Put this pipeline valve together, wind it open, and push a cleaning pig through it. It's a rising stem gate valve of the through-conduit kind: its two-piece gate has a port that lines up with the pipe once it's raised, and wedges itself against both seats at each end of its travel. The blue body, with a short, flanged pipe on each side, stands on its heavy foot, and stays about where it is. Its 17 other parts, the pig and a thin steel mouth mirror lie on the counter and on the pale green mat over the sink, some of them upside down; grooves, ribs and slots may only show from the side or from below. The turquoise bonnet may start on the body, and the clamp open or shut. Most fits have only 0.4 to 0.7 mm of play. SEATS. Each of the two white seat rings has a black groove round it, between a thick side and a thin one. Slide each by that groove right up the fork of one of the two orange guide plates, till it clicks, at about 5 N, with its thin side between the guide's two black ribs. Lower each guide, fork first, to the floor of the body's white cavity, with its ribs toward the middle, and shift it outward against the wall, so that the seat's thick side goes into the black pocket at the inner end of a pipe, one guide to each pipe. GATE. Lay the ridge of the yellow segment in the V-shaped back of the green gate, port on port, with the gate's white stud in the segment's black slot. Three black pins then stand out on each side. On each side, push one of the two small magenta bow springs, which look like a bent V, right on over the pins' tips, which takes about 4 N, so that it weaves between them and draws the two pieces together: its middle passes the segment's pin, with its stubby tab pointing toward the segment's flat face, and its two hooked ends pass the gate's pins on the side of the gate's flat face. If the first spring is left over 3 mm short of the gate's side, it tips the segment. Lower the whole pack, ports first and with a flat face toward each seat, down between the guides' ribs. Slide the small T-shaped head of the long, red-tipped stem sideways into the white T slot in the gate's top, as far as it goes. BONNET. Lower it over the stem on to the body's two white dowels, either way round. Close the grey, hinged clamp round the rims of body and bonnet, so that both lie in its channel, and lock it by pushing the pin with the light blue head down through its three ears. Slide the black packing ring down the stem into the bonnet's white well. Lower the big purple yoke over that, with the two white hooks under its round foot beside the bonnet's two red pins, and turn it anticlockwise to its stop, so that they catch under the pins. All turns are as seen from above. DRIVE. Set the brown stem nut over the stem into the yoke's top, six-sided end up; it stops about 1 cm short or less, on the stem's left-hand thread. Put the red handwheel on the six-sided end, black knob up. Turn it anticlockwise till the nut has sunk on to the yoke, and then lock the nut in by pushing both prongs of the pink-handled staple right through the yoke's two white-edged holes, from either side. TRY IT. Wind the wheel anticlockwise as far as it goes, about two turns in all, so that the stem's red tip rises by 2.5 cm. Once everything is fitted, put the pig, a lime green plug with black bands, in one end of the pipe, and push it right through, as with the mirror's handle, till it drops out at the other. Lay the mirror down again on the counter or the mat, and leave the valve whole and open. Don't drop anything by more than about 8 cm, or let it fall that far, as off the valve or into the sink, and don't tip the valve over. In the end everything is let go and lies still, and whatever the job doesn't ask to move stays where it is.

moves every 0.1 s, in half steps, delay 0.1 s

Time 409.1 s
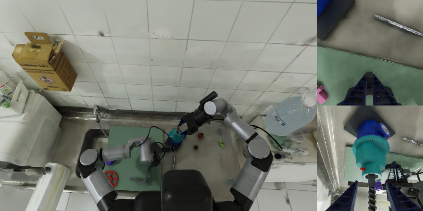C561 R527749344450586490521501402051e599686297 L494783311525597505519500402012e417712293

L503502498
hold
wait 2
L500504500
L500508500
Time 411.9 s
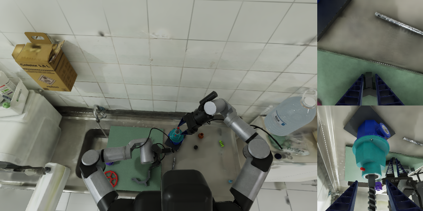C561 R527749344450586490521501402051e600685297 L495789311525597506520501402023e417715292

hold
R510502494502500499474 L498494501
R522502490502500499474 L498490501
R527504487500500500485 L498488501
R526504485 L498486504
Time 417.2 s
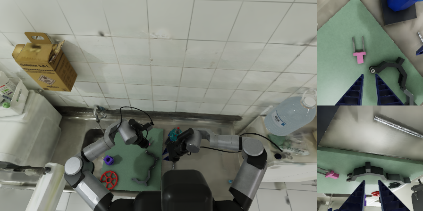C561 R502775310450586490520500402026e599693298 L475766330530595509570484430023e407704286

R494510501
R494512501
R494510501
R495508503
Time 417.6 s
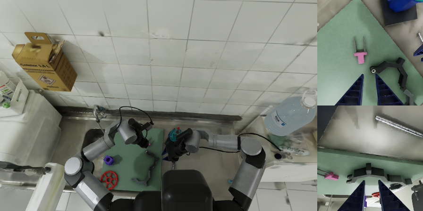C561 R500777311450586490520500402026e598694299 L475766330530595509570484430023e407704285

R494508501
R496508500
R496508500
R497508502
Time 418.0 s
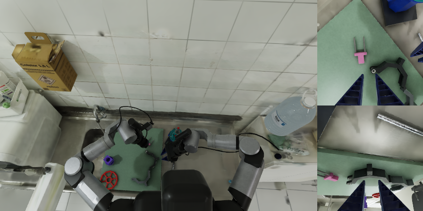C561 R499778311450586490520500402026e597694300 L475766331530595509570484430023e407704285

R497508502
R497508502
R496508500500502500500
R496508500
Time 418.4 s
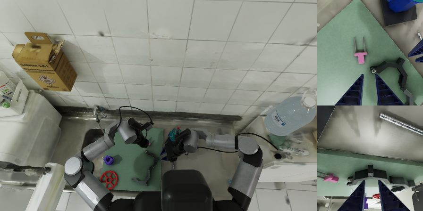C561 R499779312450586491519500402026e596695300 L475766331530595509570484430023e407704285

R495508499
R494506501
R498504501
hold
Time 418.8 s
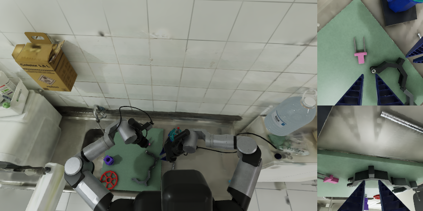C561 R498780312450586491519500402026e595696301 L475766331530595509570484430023e407704286

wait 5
R493514500
R489524497
R491524496
R490518499
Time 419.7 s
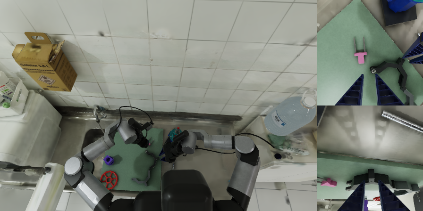C561 R496784311450586490519500402026e593697302 L475766331530595509570484430023e407704286

R491514501
R493512500
R496512500
R497506499
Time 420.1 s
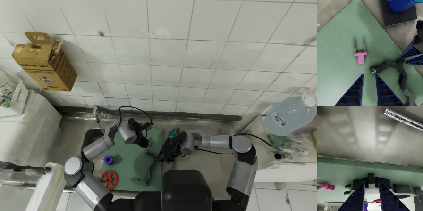C561 R495786311450586490519500402026e591699302 L475766331530595509570484430023e407704286

R496506500
R494508501
R494510501
R498506501
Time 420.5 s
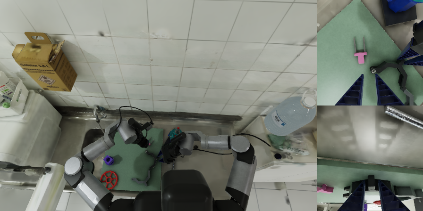C561 R494788311450586490519500402026e590700303 L475766331530595509570484430023e407704286

hold
hold
R500502500500500500475
R500502500500500500475
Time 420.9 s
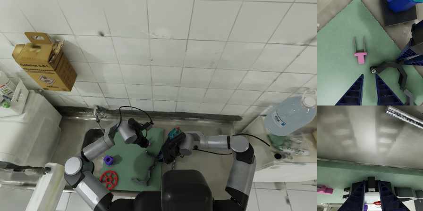C561 R494788311450586490519500402012e590700303 L475766331530595509570484430023e407704286

R500500500500500500488
R500500500502500499489
R500500500502500499489
hold
